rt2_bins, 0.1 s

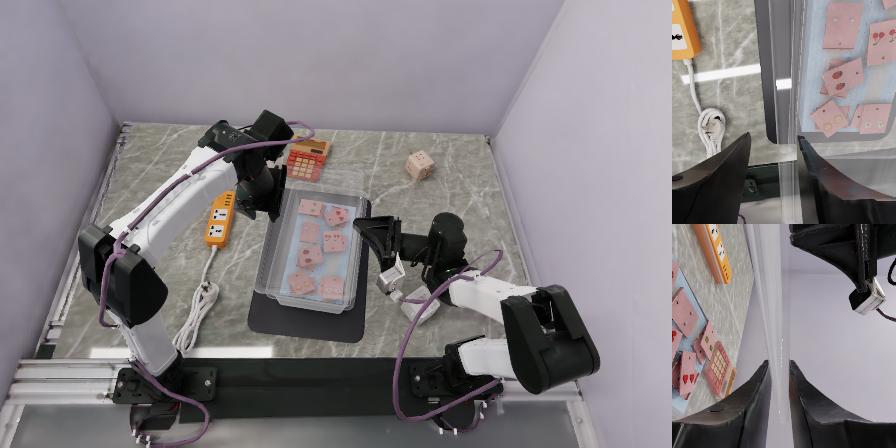R 268 -90 202, 16 98 -6, 3 6 100, 13. L 297 107 215, 32 -8 -94, -17 -99 3, 37. Camera -185 21 933, 53 -7 -84, -4 -100 7

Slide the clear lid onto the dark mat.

0 128 128 128 128 128 128 255 128 128 126 128 127 128 145
